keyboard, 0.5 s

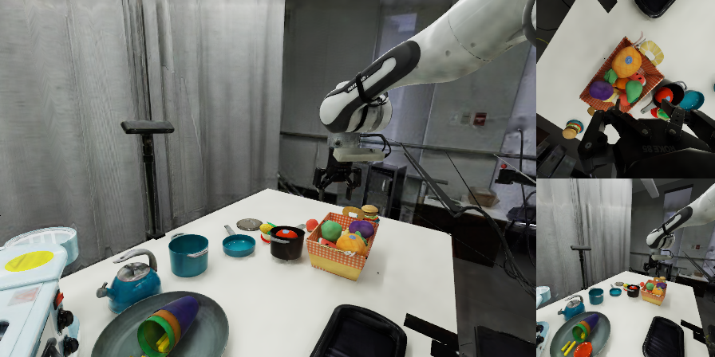R 221 280 767, 0 100 0, -97 0 -23, 88. Camera 488, 1 27 96, 100 -5 0

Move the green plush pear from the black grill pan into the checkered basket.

> a1 x1
